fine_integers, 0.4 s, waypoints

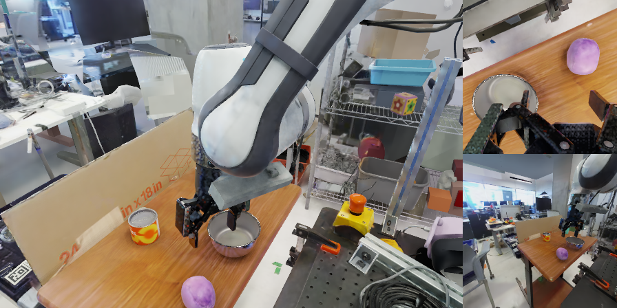R 467 77 106, 4 8 -100, 35 93 9, 83. Camera 210 416 529, 47 -73 -50, -84 -54 0
46722,7726,10615,5552,30666,1372,8282

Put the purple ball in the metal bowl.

45589,13755,10422,6192,30829,5,8242
